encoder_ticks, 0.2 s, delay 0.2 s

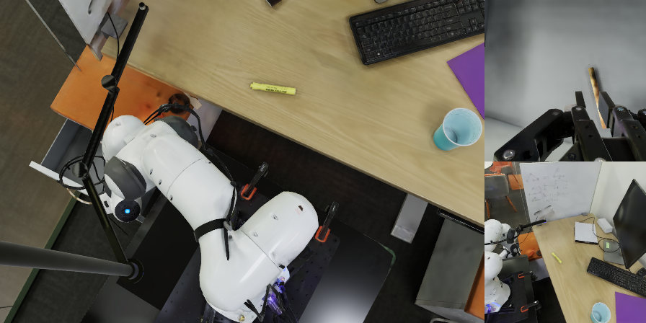R joints 74 98 12 -76 -146 152 25, 512 -28 386, 44 -24 -87, -90 -18 -40, 22. Camera -2 66 2156, 11 -19 -98, -87 -49 0
2890,3161,2183,1182,388,3773,2337,22

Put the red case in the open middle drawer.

2913,3032,2128,1048,521,3874,2220,22
